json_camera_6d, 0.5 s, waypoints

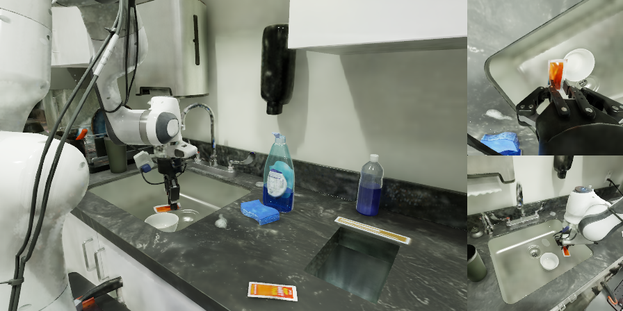R -200 160 909, 1 96 27, -40 -24 89, 29. Camera 405, -1 -96 -28
{"arm": {"position": [-0.200, 0.160, 0.909], "rotation": [-0.918, 0.113, -0.380, -0.396, -0.242, 0.886], "gripper": 0.029}}

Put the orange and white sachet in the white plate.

{"arm": {"position": [-0.242, 0.220, 1.006], "rotation": [-0.885, 0.131, -0.447, -0.465, -0.238, 0.853], "gripper": 0.000}}
